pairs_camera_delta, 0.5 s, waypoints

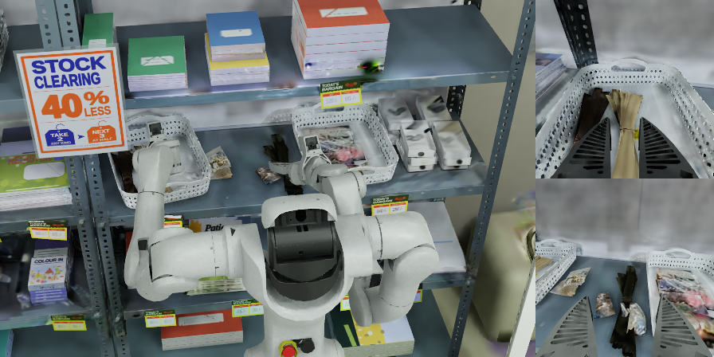R 68 -48 2227, -27 -17 95, 95 -19 24, 114. L -327 -56 2300, -25 -1 97, 95 -19 24, 48. Base. Camera 1451, 0 -78 -62

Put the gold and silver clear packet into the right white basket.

R: position x=-111 y=-23 z=+67 rotation rx=-2.8 ry=-6.8 rz=-6.5 grip=-23 | L: position x=+4 y=-37 z=-29 rotation rx=+2.9 ry=-0.1 rz=+0.9 grip=+2 | base forward=+0 left=+0 turn_left=+0.0
